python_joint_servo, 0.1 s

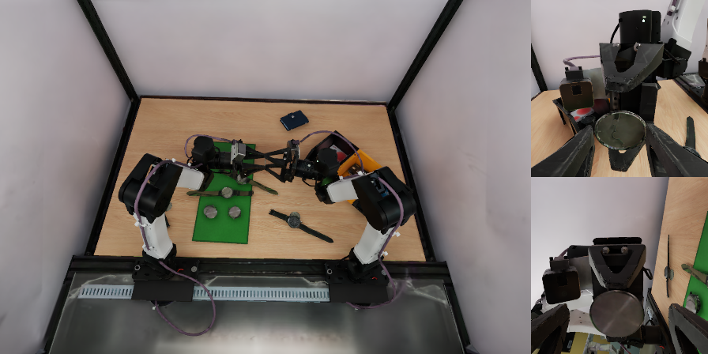R joints 25 101 35 67 -54 87, 301 -10 194, 18 98 2, 9 0 -100, 75. L joints -22 105 42 65 68 3, 300 11 196, 0 -100 0, -100 0 -9, 39. Camera -203 19 972, 50 -2 -87, 1 -100 3
right.servo_j([0.440, 1.761, 0.617, 1.170, -0.943, 1.511])
right.gripper.move(0.075)
left.servo_j([-0.381, 1.828, 0.732, 1.126, 1.179, 0.058])
left.gripper.move(0.039)

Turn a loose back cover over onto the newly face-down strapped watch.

right.gripper.move(0.036)
left.gripper.move(0.033)
